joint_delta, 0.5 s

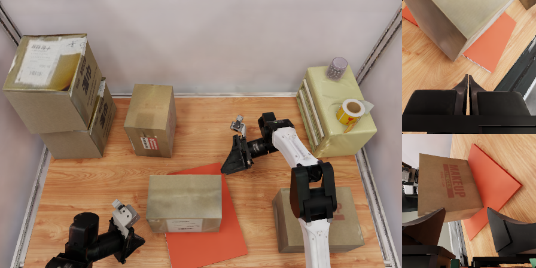R joints 10 142 113 -66 -73 -21, 395 -78 88, -19 94 -29, 32 -22 -92, 85. L joints -12 38 25 -32 36 11, 169 171 112, 44 -69 -57, -69 -67 28, 0. Camera -6 -5 1027, 49 1 -87, 0 -100 -1

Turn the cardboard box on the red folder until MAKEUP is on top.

R469442396330503176501 L690824657366681716500
